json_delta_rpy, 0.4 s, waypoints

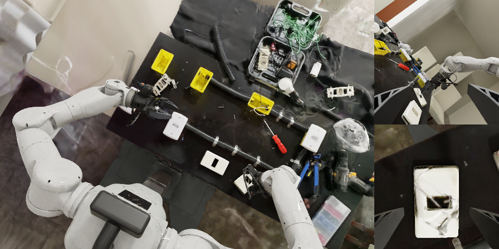R 270 -389 47, -16 8 -98, 42 91 0, 89. L 357 60 206, 14 -99 10, -57 0 82, 88. Camera 246 -66 1150, 10 5 -99, 46 -89 0

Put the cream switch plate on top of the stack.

{"right": {"position": {"x": 0.7, "y": -0.3, "z": -29.5}, "rotation": {"roll": -0.1, "pitch": 0.0, "yaw": 0.0}, "grip": 1.00}, "left": {"position": {"x": -0.2, "y": -0.2, "z": -0.2}, "grip": 1.00}}
